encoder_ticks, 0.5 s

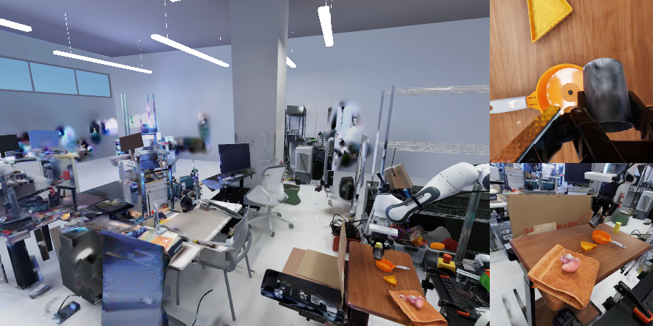R joints 7 30 -12 -110 20 136 73, 619 -19 95, -2 15 -99, 100 -3 -2, 43. Camera 747 1379 888, 46 -86 -22, -88 -47 0
2125,2389,1912,798,2276,3597,2877,43

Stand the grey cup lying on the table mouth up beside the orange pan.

2331,2360,1724,685,1965,3682,3155,3
